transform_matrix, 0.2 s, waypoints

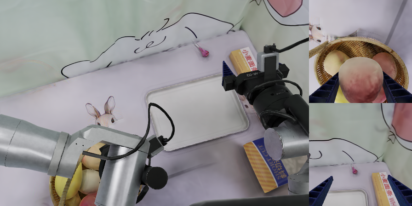R 530 -227 206, 94 14 -32, 15 -99 2, 103. L 271 128 125, 19 9 -98, -84 -49 -21, 71. Camera 142 45 866, 39 -3 -92, -7 -100 0
right matrix: 0.314 0.153 0.937 0.530 0.066 -0.988 0.140 -0.227 0.947 0.018 -0.320 0.206; gripper: 0.103
left matrix: 0.498 -0.845 0.194 0.271 -0.867 -0.490 0.093 0.128 0.017 -0.215 -0.977 0.125; gripper: 0.071

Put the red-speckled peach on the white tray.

left matrix: 0.456 -0.865 0.207 0.256 -0.890 -0.449 0.084 0.119 0.021 -0.223 -0.975 0.145; gripper: 0.030
